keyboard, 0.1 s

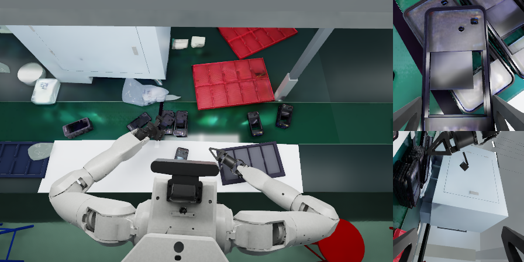R 102 1257 374, -83 -6 55, -8 -97 -24, 89. L -206 1341 525, 32 81 48, 81 3 -58, 73. Camera 1413, 1 93 36, 100 -2 0

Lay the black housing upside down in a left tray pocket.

R> a8 r1 w6 L> r8 l1 x10
